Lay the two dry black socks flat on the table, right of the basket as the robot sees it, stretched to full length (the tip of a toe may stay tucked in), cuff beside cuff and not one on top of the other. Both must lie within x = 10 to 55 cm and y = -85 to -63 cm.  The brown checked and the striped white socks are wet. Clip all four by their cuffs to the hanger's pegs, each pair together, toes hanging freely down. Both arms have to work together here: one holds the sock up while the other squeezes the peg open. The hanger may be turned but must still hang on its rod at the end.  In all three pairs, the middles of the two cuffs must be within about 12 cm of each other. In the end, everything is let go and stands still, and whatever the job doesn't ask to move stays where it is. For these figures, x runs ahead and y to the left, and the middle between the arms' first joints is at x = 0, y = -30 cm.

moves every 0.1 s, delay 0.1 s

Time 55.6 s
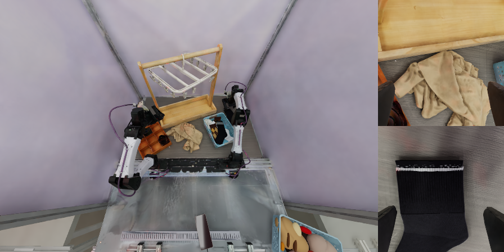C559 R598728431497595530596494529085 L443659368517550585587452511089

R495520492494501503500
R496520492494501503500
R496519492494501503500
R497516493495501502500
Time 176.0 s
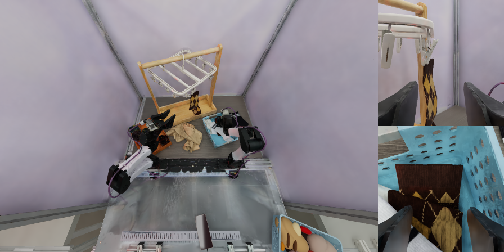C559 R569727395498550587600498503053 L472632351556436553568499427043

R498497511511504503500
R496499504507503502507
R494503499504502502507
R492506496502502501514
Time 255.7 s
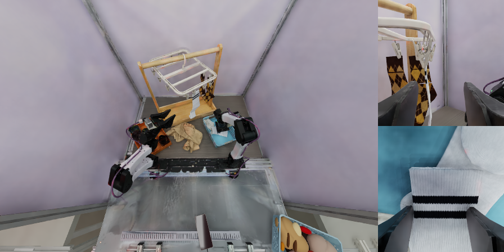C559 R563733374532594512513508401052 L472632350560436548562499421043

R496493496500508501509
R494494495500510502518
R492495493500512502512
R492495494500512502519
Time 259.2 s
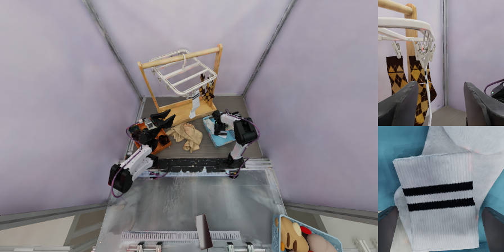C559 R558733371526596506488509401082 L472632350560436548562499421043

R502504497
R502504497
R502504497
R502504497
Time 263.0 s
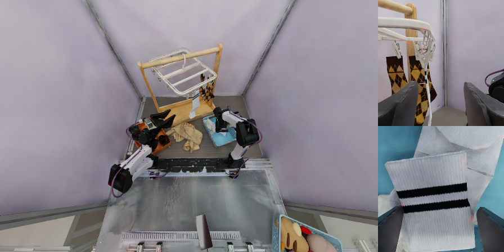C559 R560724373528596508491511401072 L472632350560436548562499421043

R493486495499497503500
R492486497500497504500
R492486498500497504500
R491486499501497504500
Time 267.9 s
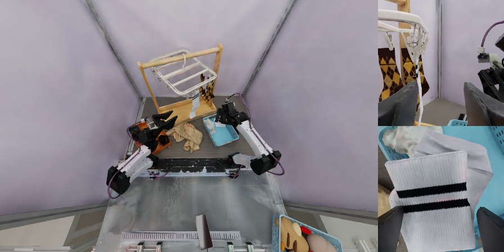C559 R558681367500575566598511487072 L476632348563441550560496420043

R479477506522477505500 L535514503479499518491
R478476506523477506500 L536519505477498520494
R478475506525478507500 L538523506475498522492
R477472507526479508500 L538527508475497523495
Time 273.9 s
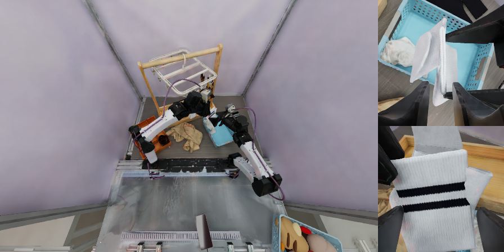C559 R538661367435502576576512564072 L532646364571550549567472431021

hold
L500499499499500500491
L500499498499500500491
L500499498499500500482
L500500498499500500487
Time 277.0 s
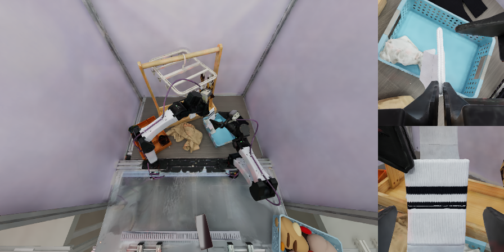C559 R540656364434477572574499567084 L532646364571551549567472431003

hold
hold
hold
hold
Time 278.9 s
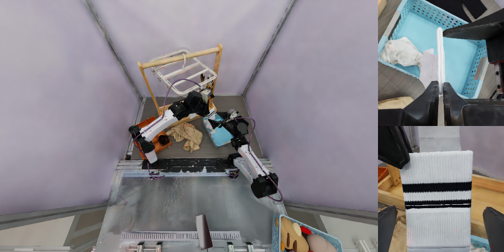C559 R538661367434481572573503568084 L532646364571550549567472431003

R493483505504499499500
R495481503505500500500
R497479501507500500500
R498478498507500500500
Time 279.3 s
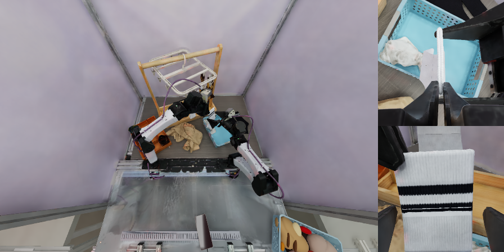C559 R536662369433483572573504568084 L532646364571550549567472431003

R499477498508500500500
R499477498508500500500
R499478498508499500494
R499480498507499500494
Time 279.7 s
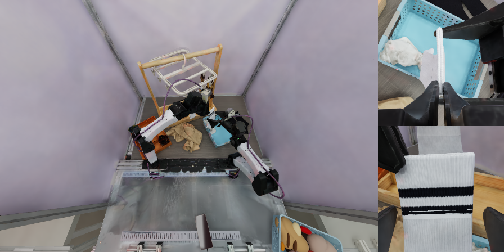C559 R536660369433482572573502568083 L532646364571550549567472431003

R499487498504499500489
R499494498502499500489
R499499499500499500489
R499502499499499500489
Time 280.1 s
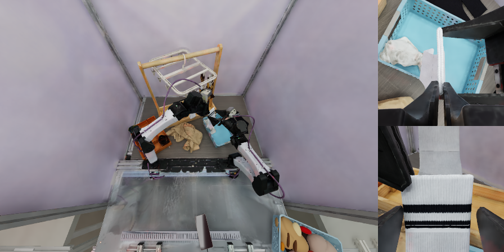C559 R536656369433478571573500568068 L532646364571550549567472431003

R500502500499500500489
R500502500499500500489
R500502500499500500494
R500503500499500500494
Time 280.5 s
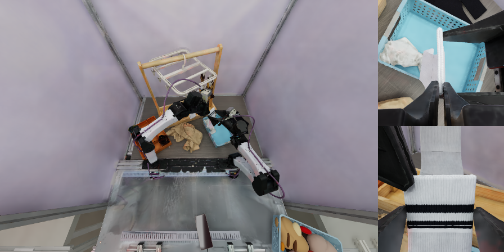C559 R536656368433478571573500569065 L532646364571550549567472431003

R500502500499500500494
R500503500499500500504
R500503500
R500503500
R500503500
R500503501
R500503500
R500503500
hold
R500503500
R500503501
R500503500
R500503500
hold
R500503501
R500503501
R500502500
hold
hold
R500503501
R500503501
R500502500
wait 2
R500503501
R500503501 L499501500500500500522
R500502500 L499500500500500500522
L500500500500500500518
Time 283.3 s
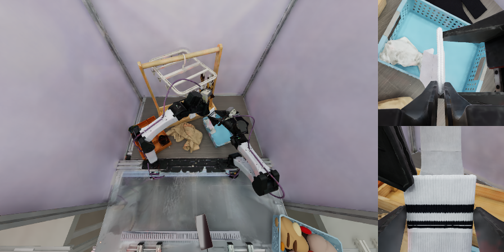C559 R536657368433480571573500569065 L532646364571550549567472431023

R500496500
R500495500
R500495500
R500494500
R500495500 L499499499
R500495500 L498498498
R500494500 L488492492
R500495500 L478486486501500499500
R500495500 L469484481506499495505
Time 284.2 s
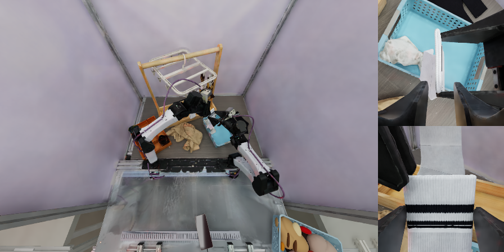C559 R536658368433480571573501569065 L531646363571551549567472431024

R500494500 L464484479511499491505
R500494500 L465486482517498486508
R500495500 L472482489523498482505
R501495500 L478482494526497480508
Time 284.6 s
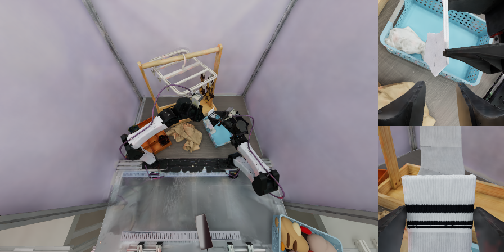C559 R536658368433480571573500569065 L517646355574541553566473430032

R500496500 L481481496528497479506
R499496500502500501500 L481478497528498478509
R497496499 L479475497529498478506
R486491498505503505500 L476471499529497478508
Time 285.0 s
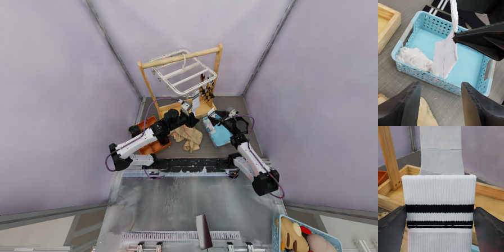C559 R535656368433478571573500569065 L509647351578517560562477425041

R475488498508505508500 L472470501529497478505
R466487500510507510500 L471470505527496479500
R466491507511510510500 L469471508525496481500
R475496512509513509500 L475473506522498484500
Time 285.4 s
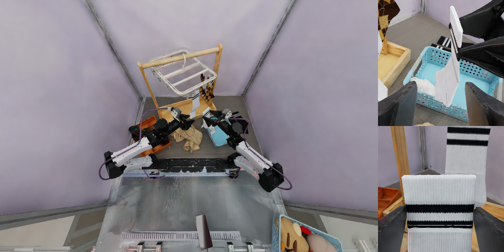C559 R522651365433466566570500571065 L500642351576488564562483424045

R477496514508513508500 L477476504520500486500
R477493514508512508500 L477478503520501487500
R473486512509511508500 L475481504519501488500
R483484509508509507500 L482485501515502491500
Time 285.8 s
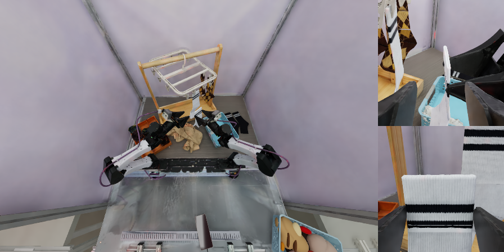C559 R510655369439462570575501566065 L491638354571469563563488423045

R483479511508508507500 L482484500515502490500
R485479511508507507500 L481484499515503490500
R478483513507505505500 L478487501514502490500
R480492510505503502500 L482490501512502492500
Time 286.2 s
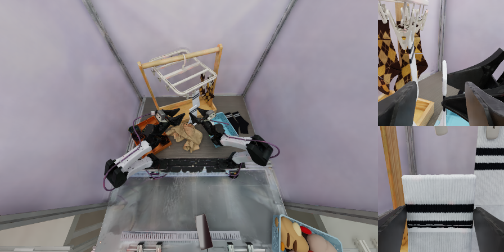C559 R502650373445455570579502562065 L484634356566454559564493423045

R488494510504502501500 L487492499511503492500
R493493509503502501500 L489495499509504494500
R493494509 L489498501508503494500
R494498509 L489498500506502495500
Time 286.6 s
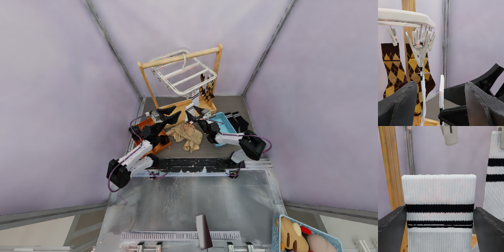C559 R498648376448452570580502561065 L479630357563444554563496422045

R494501509 L492500499505502496500
R495502509 L492501499504502496500
R495502509 L492503502504502497500
R495502509 L492506504502501497500
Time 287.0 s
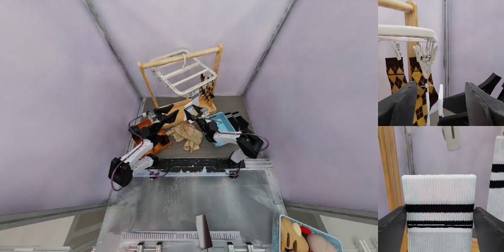C559 R496648377448451570580502560065 L476628357561437549562499422045

R497502508 L495507503
R499502506 L497507501
R500502505 L499508501
R500502504 L500511503
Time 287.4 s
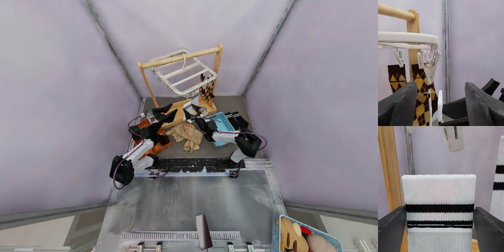C559 R495648378448452570580502560065 L475627357559435547562500421045

R501502504 L500512504
R501502504 L500513504
R501503504 L501512505
R500502503 L501508504
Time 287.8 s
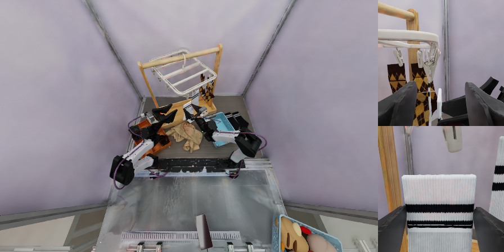C559 R495648379448451571580502560065 L475629357560435548561499421045

R499502501 L501503502
R498501499
R498501499
R498501499
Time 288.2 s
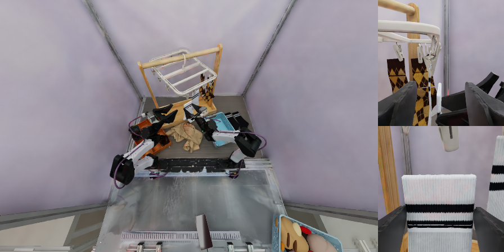C559 R495648379448452570580501560065 L475630358560436548561498421045

hold
hold
hold
hold
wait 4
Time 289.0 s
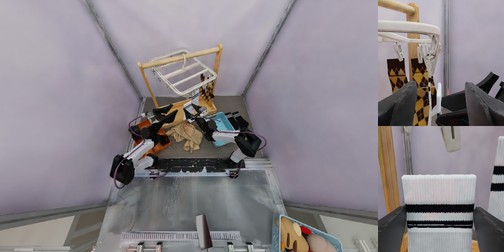C559 R495648379448452570580501560065 L475630358560436548561498421045

hold
hold
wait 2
L508496511498500503500
L517493521496500506500
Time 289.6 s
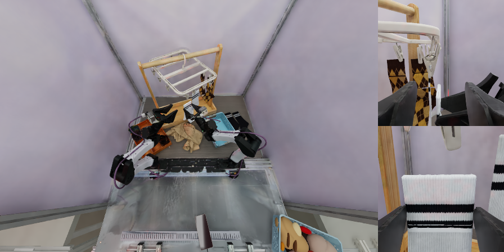C559 R495649379448452570580501560065 L475630358560436548561498421045

L525488531494500509508
L529486536493500511508
L532491535492501512509
L532493532492501511500
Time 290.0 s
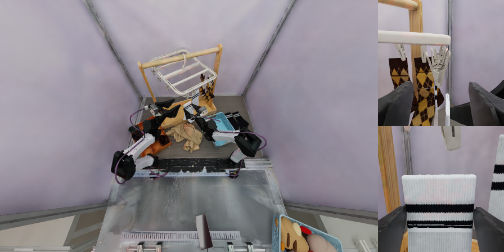C559 R495649379448452570580501560065 L480625366563442552562497422053

L530498526494501509500
L528500521496501507500
L524500517498500505500
L522495516
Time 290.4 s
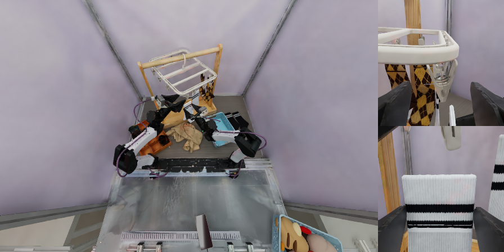C559 R495649379448452570580501560065 L488624374568451554561497421056

L519491514
L517489513
L511491509502498499495
L507491505502498499495
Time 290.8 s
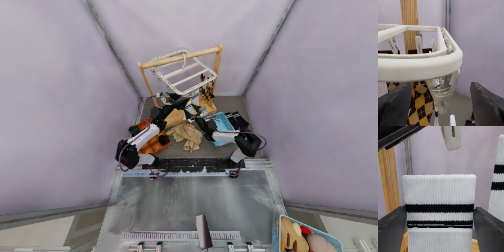C559 R495649379448452570580501560065 L494624379570453554560497420055

L504492502
L503490501
L503490500
L503490500
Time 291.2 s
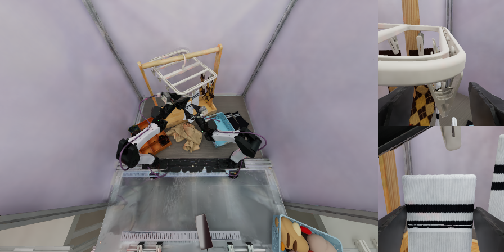C559 R495649379448452570580501560065 L494624379569453555561497421052

R501499501 L503492500502499499461
R501498502 L502496501501500500461
R500496505 L501500502500500500472
R499494506 L501502501500500500494
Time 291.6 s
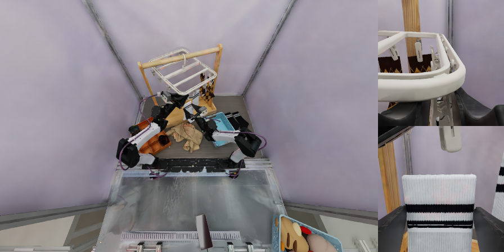C559 R495648380448452570580501560065 L495622379568451554562499421018

R499495507 L500502501499500500495
R498497506 L500502501499500500495
R497499506 L500502501499500500505
R497499507 L500502501
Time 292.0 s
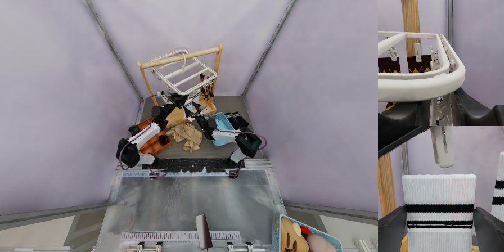C559 R496645382449451571581501559065 L495621379568451554562499421018

R497500507 L500502501
R497502504498498499500 L500502501
R496505502498498499500 L500502501
R496506500498497499500 L500502501
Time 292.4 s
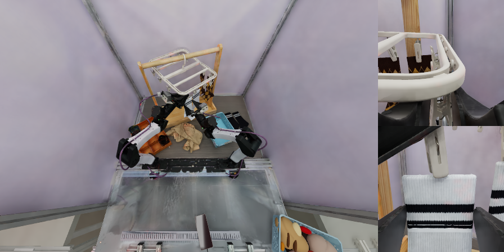C559 R496644383449451571581500558065 L495621379568451554562499421018

R496505500498498500500 L500502501
R497504500 L500502501
R498503500 L500502501
R498502500
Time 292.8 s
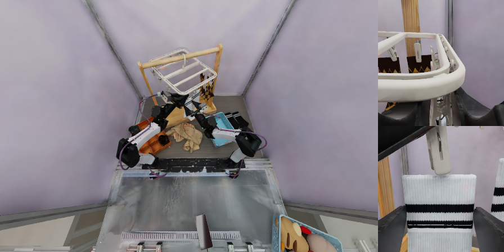C559 R495645383448452571581501559065 L495622379568451554562499421018

hold
hold
hold
hold
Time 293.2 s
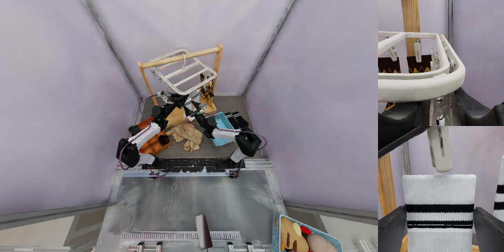C559 R495645383448452571580501560065 L495622379568451554562499421018

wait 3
R501498501
R502496501
R502493501
R502491501
R502491500
R503488499
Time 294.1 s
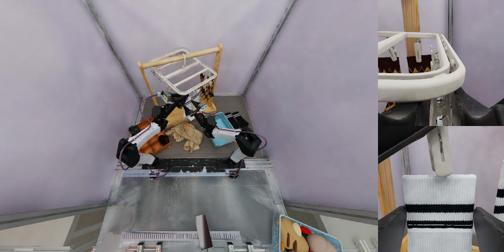C559 R494644384448453571580501560065 L495622379568451554562499421018

R504487498
R504486498
R505486497
R506486497
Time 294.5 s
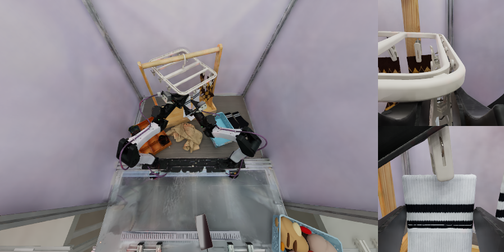C559 R494644385447454571580501560065 L495622379568451554562499421018

R506486496
R507486496502500502500
R507486496502500502500
R507486496502500502500
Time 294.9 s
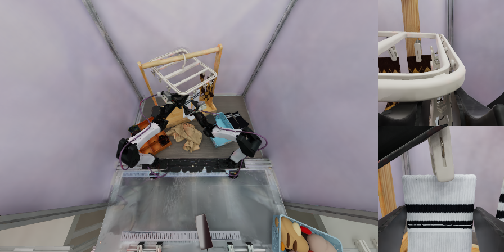C559 R494644385446455572580500560065 L495622379568451554562499421018

R506487496503500503500
R505487496503500503500
R505487497503500504500
R505487497503500504500
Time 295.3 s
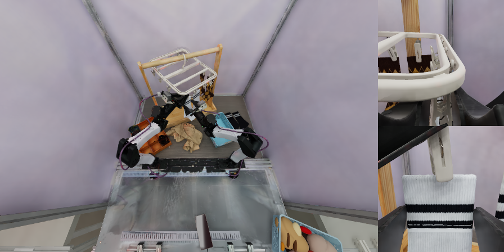C559 R494644385446456572580500560065 L495622379568451554562499421018

R504488497503500504500
R504489497503500504500 L500502501
R504490497503500504500 L500502501
R504490498503500503500 L500502501
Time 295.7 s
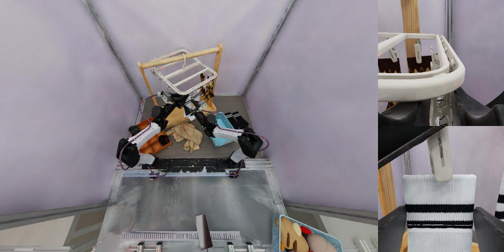C559 R494644384446456572580500560065 L495621379568451554561499421018

R504490498503500503500 L500503501
R500500500500500500500 L501503501
L501503501
L501503501
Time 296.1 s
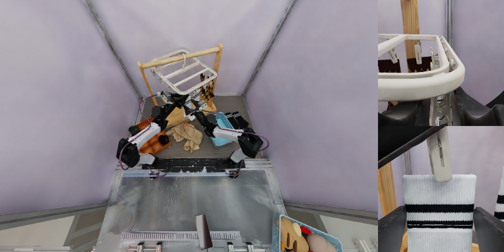C559 R494643384445456571579500561065 L495621379568450554561499421018

L500503501
R500501499501499501500 L500502501
R501501499501497501500 L500502501
R501501498502496502500 L500502500
R502502498503495502500 L500502500
R502502497502497502500 L501502500
R497512499499497498500
